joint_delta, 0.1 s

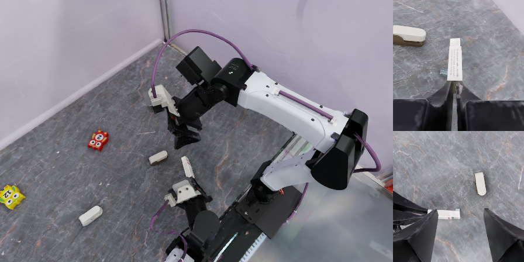R joints 6 71 70 -57 -40 -43, 263 -181 222, 31 69 -65, 89 -45 -5, 59. L joints -83 122 54 60 -53 -26, 184 -164 84, 87 -49 -9, -44 -83 34, 3. Camera -1 8 805, 34 -36 -87, -72 -70 1

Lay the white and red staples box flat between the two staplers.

R498499493527503503501 L518458466480524344502
